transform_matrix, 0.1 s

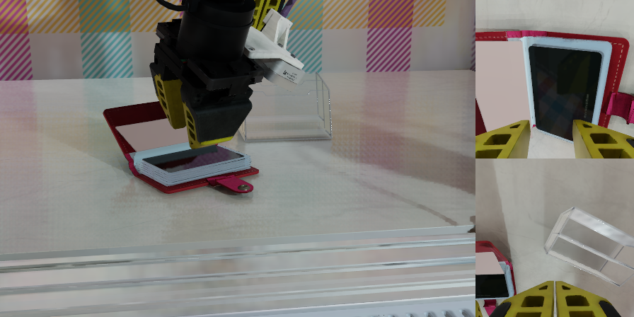R 338 -52 122, 8 5 -100, 45 -89 -1, 0. L 205 26 47, 34 19 -92, -81 -44 -39, 30. Camera -373 65 197, 94 -14 -30, -14 -99 0
right matrix: 0.889 0.450 0.077 0.338 0.448 -0.893 0.051 -0.052 0.092 -0.011 -0.996 0.122; gripper: 0.000
left matrix: 0.475 -0.810 0.344 0.205 -0.880 -0.437 0.188 0.026 -0.002 -0.392 -0.920 0.047; gripper: 0.030

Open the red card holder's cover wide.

right matrix: 0.893 0.446 0.065 0.325 0.445 -0.895 0.035 -0.022 0.074 -0.003 -0.997 0.106
left matrix: 0.478 -0.808 0.343 0.205 -0.878 -0.435 0.199 0.028 -0.012 -0.396 -0.918 0.040
